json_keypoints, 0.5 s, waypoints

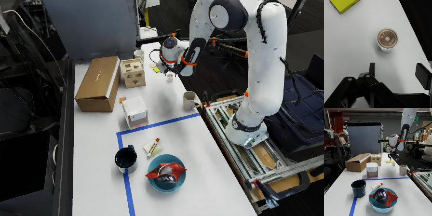R 209 -523 105, -16 -38 -91, -92 39 0, 65. Camera 529 366 871, -18 -62 -76, -96 28 0
{"arm": {"points": [227.9, -477.4, 214.6, 248.0, -540.2, 105.7, 169.6, -506.6, 105.2]}}

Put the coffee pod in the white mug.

{"arm": {"points": [231.8, -487.7, 204.8, 251.8, -549.7, 95.3, 172.7, -516.7, 95.7]}}
